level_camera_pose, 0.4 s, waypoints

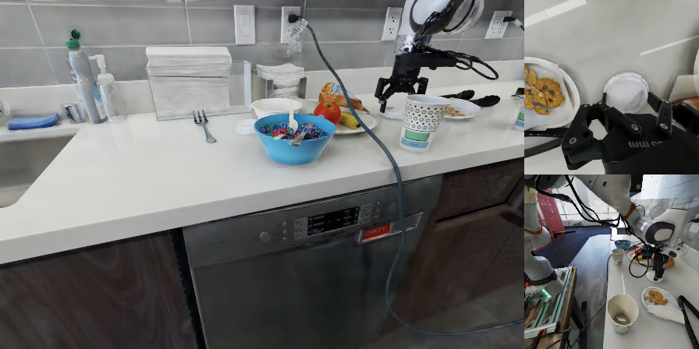R 431 233 810, 0 100 0, -100 0 -3, 83. Camera 248, 0 50 87, 100 0 0
R608558453500600500400500497083

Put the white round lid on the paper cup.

R593530427500600499401500484060
